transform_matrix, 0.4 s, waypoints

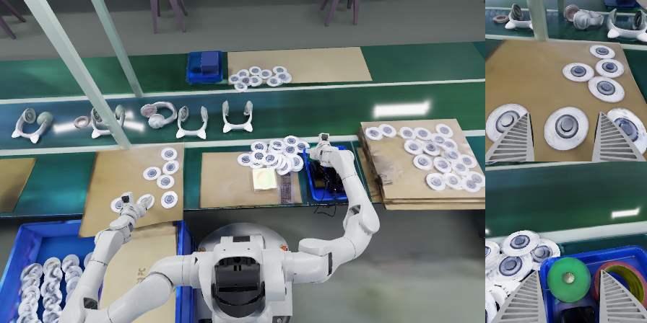R 689 -410 89, 61 -7 -79, -12 -99 0, 87. L 435 494 89, 71 12 -69, 16 -99 0, 100. Camera -194 -31 1414, 53 1 -85, -2 -100 -3
right matrix: 0.784 -0.117 0.610 0.689 -0.093 -0.993 -0.070 -0.410 0.614 -0.002 -0.789 0.089; gripper: 0.087
left matrix: 0.682 0.164 0.712 0.435 0.111 -0.986 0.122 0.494 0.723 -0.004 -0.691 0.089; gripper: 0.100

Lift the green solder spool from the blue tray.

right matrix: 0.779 -0.120 0.616 0.691 -0.098 -0.993 -0.070 -0.410 0.620 -0.005 -0.785 0.078; gripper: 0.088
left matrix: 0.686 0.165 0.708 0.418 0.112 -0.986 0.121 0.490 0.719 -0.003 -0.695 0.117; gripper: 0.101
